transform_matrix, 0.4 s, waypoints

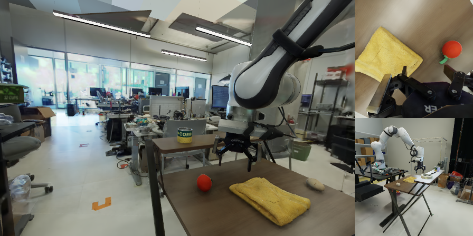R 632 139 91, 0 -1 -100, 69 72 -1, 89. Camera 292 517 329, 90 -40 -16, -40 -91 6
matrix: -0.725 0.689 0.002 0.632 0.689 0.725 -0.012 0.139 -0.009 -0.007 -1.000 0.091; gripper: 0.089

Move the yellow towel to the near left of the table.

matrix: -0.746 0.666 0.000 0.572 0.666 0.746 0.000 0.041 0.000 0.000 -1.000 0.099
